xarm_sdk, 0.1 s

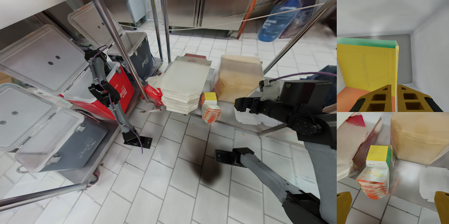R 229 -281 316, 75 13 -65, 17 -99 0, 92. L 388 624 202, 8 36 -93, 99 -10 4, 2. Camera -84 9 716, 45 17 -88, 18 -98 -10
right.set_servo_cartesian([228.6, -281.0, 315.8, -179.9, -49.3, 9.7])
right.set_gripper_position(837)
left.set_servo_cartesian([388.4, 623.9, 201.6, 177.4, -21.3, 85.2])
left.set_gripper_position(17)

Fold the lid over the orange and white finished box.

right.set_servo_cartesian([228.6, -281.0, 315.5, -180.0, -49.2, 9.8])
right.set_gripper_position(844)
left.set_servo_cartesian([399.0, 617.6, 216.1, 171.6, -20.2, 86.7])
left.set_gripper_position(5)
